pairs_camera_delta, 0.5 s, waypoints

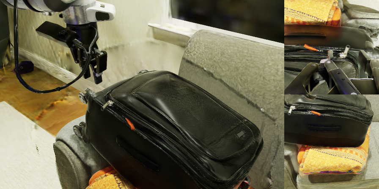R -141 -50 886, 9 84 54, -71 -32 62, 48. Camera 907, 0 -88 -48

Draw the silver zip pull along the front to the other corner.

position x=+23 y=+47 z=+79 rotation rx=+2.7 ry=+0.2 rz=-1.4 grip=+1
